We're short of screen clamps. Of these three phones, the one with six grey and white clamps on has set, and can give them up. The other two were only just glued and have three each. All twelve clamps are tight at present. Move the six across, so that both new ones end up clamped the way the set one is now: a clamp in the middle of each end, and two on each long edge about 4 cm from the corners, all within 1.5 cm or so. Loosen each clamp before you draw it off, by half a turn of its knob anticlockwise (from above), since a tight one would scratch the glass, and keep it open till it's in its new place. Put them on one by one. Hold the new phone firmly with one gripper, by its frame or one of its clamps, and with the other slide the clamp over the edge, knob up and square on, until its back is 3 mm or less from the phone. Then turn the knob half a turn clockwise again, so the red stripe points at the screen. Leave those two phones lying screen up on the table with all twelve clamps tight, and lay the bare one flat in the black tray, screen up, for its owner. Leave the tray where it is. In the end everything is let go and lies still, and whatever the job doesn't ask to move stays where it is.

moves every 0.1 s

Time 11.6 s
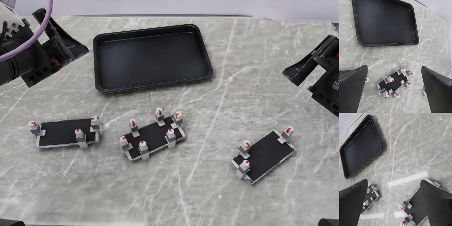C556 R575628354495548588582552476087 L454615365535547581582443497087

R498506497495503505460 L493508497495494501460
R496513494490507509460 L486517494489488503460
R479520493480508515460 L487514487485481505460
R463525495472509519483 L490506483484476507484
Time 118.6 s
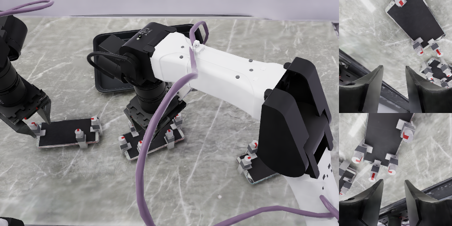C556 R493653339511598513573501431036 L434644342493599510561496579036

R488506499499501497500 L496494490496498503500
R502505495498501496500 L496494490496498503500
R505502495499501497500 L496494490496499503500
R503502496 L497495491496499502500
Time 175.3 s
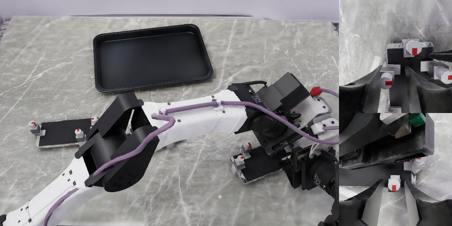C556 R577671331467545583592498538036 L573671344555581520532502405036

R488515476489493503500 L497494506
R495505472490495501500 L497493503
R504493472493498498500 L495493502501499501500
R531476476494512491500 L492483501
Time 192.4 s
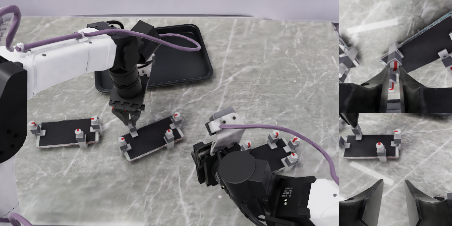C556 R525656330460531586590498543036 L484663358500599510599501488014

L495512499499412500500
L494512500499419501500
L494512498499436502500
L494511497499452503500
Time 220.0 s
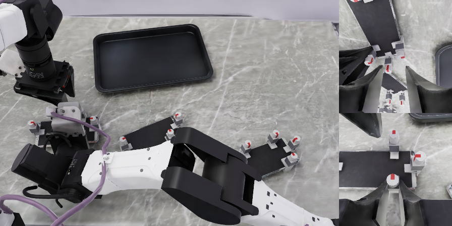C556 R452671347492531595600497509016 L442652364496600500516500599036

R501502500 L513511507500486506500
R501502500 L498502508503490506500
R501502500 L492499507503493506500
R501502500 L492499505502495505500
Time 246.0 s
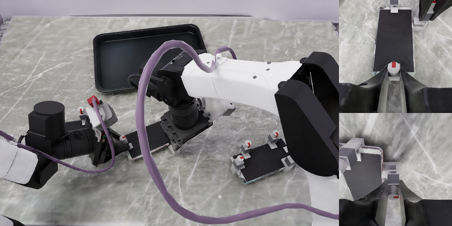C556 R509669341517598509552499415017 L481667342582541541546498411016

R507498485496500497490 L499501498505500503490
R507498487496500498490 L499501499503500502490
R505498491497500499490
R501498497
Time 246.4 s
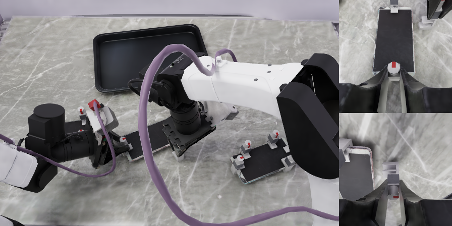C556 R511669337520598506552494415017 L481667341581541542545502411016

R499498501
R498498502
R498498503
R498498503
R498499503
R497499503
R497499504
R497499503
R497499503
R502496498499500499490 L500501500500500500521
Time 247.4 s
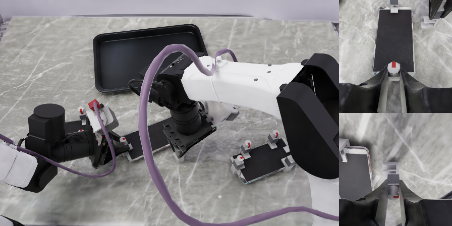C556 R512669336521598505552493415017 L481667341581541542545503411016

R508494494497500496490 L500501500500500500521
R508480494497500496490 L500502499499500500519
R507466496498499497490 L500503496498501500500
R500452504503498503490 L499509488493503501500
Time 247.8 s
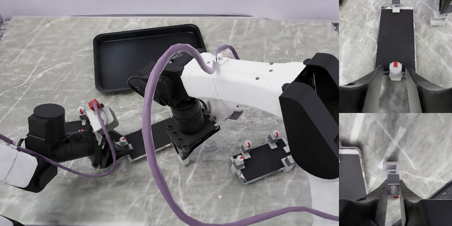C556 R514665334525597500552487416017 L480667342580541543546503411036

R497444509507497507490 L497515480489505502500
R521451498507496507490 L489509475487504503500
R543461487506497505490 L483499472486503502500
R572478473503499501490 L482476482493499500500
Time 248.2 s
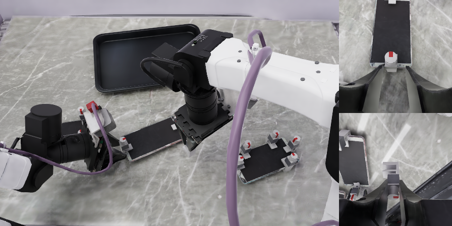C556 R521651331519598505555494416017 L477666339579545541546501411036

R586488467501501499490 L485462491497495498500
R588495466501504499490 L511451496501498496500
R585497468501506499490 L534442501504501495500
R573498474503510500490 L560444502504503493500
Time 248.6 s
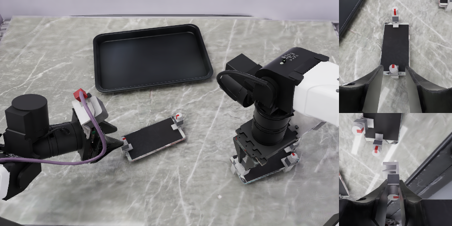C556 R548648318518598504548495412017 L481649338581537545545509411036

R563499480504512500490 L575450500503504492500
R541501490503510499490 L582467497501502491500
R525502496502506498490 L585477499500500490500
R510503502 L587481500502499487500
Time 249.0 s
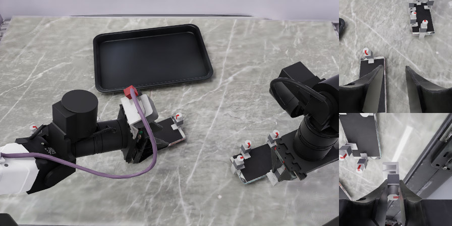C556 R561647313517598505538498408017 L507643332587534535535508407036

R505504505 L588480501503497483500
R504504506 L583497501503496484500
R504503506 L577516499501496487500
R504503506 L563532498498497491500
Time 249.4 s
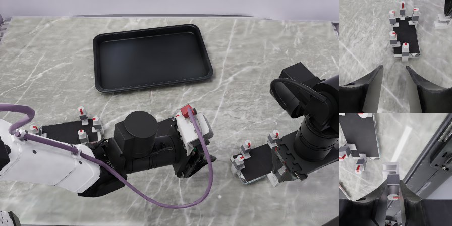C556 R561647313517598504538498408017 L531653327589531533532506406036

R504503506 L552538498497497495500
R503503506 L536518501499497493500
R502503505 L527501504500498492500
R501502505 L517487505501498491500
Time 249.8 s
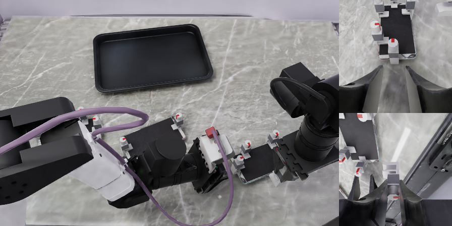C556 R562648313519598504538496408017 L539665325588534533533505406036

R500501503 L513483506500498492500
R500500503 L511487504500499494500
L509491503499499495500
L509491502499499495500
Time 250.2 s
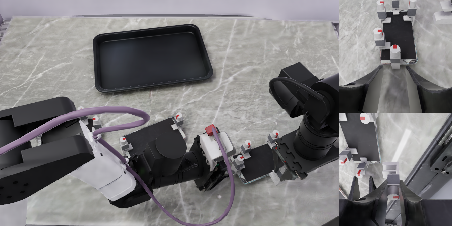C556 R562648314520598505538497408017 L540663326589531534534505406036

L509491502499500495500
L508493502499500496500
L505497500
L502500499
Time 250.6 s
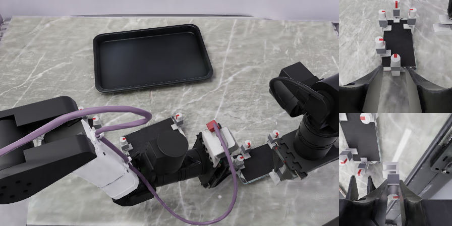C556 R562648314519598505538497408017 L542661327590527535535503406036

L500502499
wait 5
R497504504502500501490 L503503501
R494508508503500502490 L507506502501500499500
R493516509503500502490 L512511504
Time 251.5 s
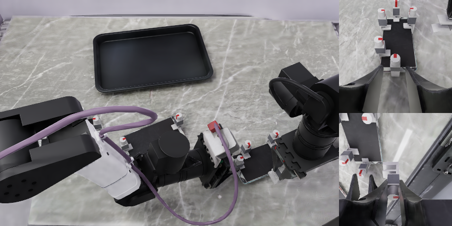C556 R562649315519598506538498407017 L543662327590528534535502406036

R493522508503500502490 L515515505501500500500
R494527506 L513511504
R494528505 L511506504
R495528504501500502490 L506500502
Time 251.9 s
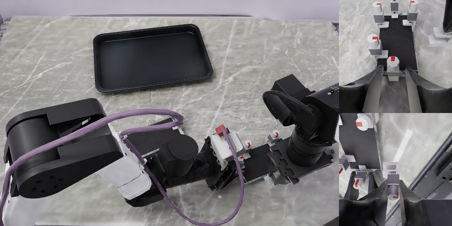C556 R562658315519598506538498407017 L547667328590529534534502406036

R495527503 L504498502
R496523501500500501490 L502498501
R497520499500500501490 L501498501
R497514499 L501498501
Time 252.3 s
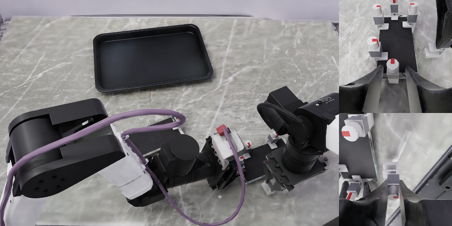C556 R562665314520598504538496408017 L547667328590528534534502406036

R498511499499500501490
R497506500
R497503500
R497502499
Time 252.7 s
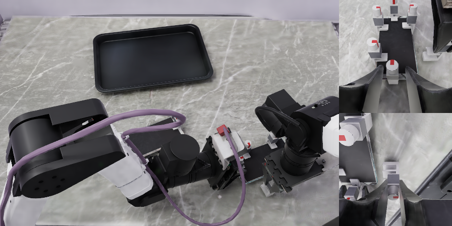C556 R562667314520598504538496408017 L548667328590527534534502406036

R497501499
R497501498
R498501498
R498501498
R498500498
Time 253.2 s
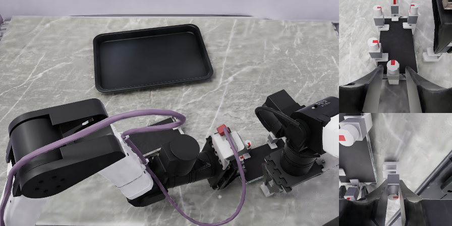C556 R562667314520598504538496408017 L548667329590527534535502406036

R498500499
hold
hold
hold
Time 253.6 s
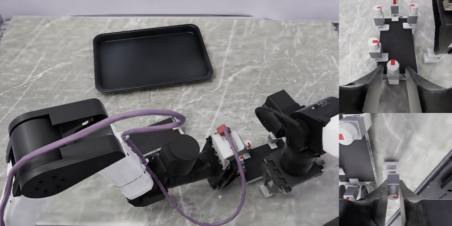C556 R561667314519598503538496408017 L548667329590527534535503406036

hold
R501500497499500499490 L501501497497502499464
R502500495 L501502493493503499464
R499500502495500497490 L500499499491502497476
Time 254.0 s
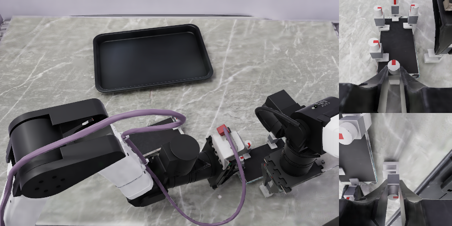C556 R561667314519598503538496408017 L548667329590527534535503406016

R495499510493500496490 L498496505489500496485
R494498512493500496490 L498496504490500496485
R494495512497500498490 L499497501491501497485
R497494507 L499497500493501498490
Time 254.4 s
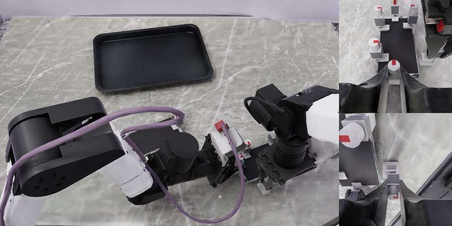C556 R560668317522597497538488408017 L548666329590527533535498406016

R499494503 L499498500494501498490
R499495502 L499498500495501499490
R499495502 L499498500495501499490
R499495503 L499498499495501499490
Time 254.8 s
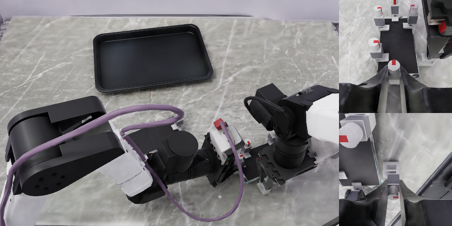C556 R560668317522597497538488408017 L548666330591527533535495406016

R499495502 L499499499496501499490
R500497501
L500500498
L500500498
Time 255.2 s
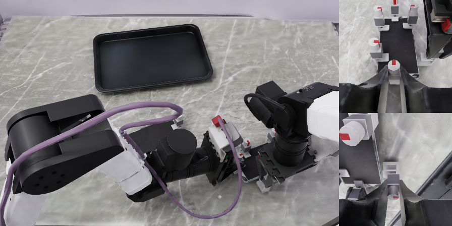C556 R560667317522598497538489408017 L547666330591527532535492407016

L500500498
L500500498
hold
hold
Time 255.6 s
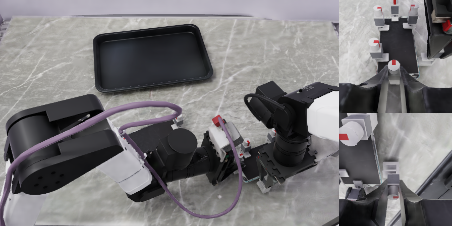C556 R560667317522597497538488408017 L547666330591527532535492407016

hold
R500499504499499500490
R499499508
R497499512
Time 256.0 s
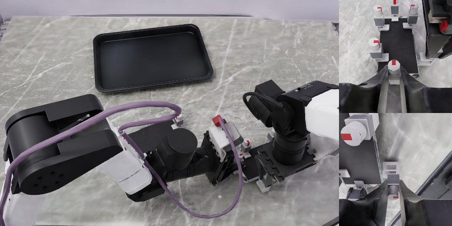C556 R559667318522597496538488408017 L547666330591527532535492407016

R495500514
R496500514
R496500515
R496500515
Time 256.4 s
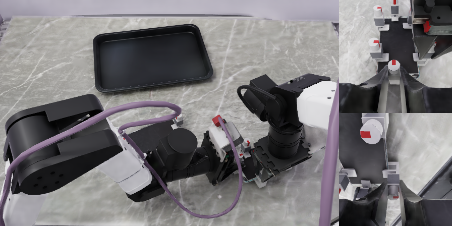C556 R558667321523597495538486409017 L547666330591527532535492407016

R496500515
R496501516
R496501517503499502490
R497503514504499502490 L499499502503500501490
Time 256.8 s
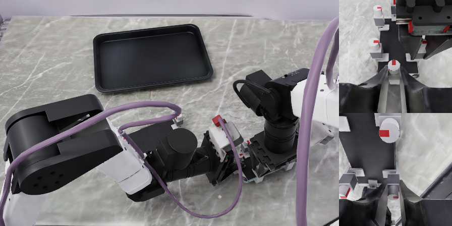C556 R557667324523597495539486409017 L547666330591527532535492407016

R499504509505499502490 L499498504505499501490
R499504509507500503490 L499501502508499502490
R499505509508500504490 L500504500510499503490
R501505504510500504490 L500506500509499503490
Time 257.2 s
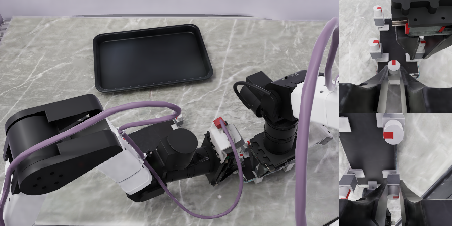C556 R557668324522597496539487409017 L547666330591528531534496406016

R503504498510499504490 L500508498508499503490
R503503498509499503490 L500507498506499502490
R502502500506499502490 L500507499504498501490
R501502503504500501490 L500507499504498501490
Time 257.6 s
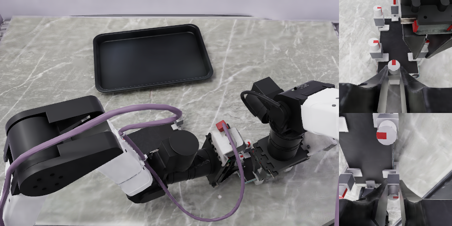C556 R557668322520598502539494408017 L547666329590528532533500406016

R501502504503500501490 L500506500503498501490
R502502503 L499506500503498501490
R502502502 L499506500503498500490
R502502501 L499506500
